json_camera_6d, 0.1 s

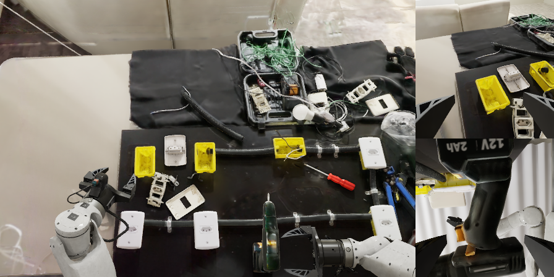R 229 332 1083, -100 4 9, -1 85 -52, 89. L -263 106 1109, 22 -48 85, 96 24 -12, 90. Camera 1244, 1 -44 -90
{"right": {"position": [0.229, 0.332, 1.083], "rotation": [0.096, 0.520, 0.849, -0.012, 0.853, -0.522], "gripper": 0.089}, "left": {"position": [-0.263, 0.106, 1.109], "rotation": [0.146, -0.845, -0.515, 0.964, 0.239, -0.119], "gripper": 0.090}}

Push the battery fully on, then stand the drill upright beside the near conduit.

{"right": {"position": [0.252, 0.316, 1.055], "rotation": [0.096, 0.515, 0.852, -0.012, 0.856, -0.517], "gripper": 0.090}, "left": {"position": [-0.263, 0.106, 1.109], "rotation": [0.146, -0.845, -0.515, 0.964, 0.239, -0.119], "gripper": 0.090}}
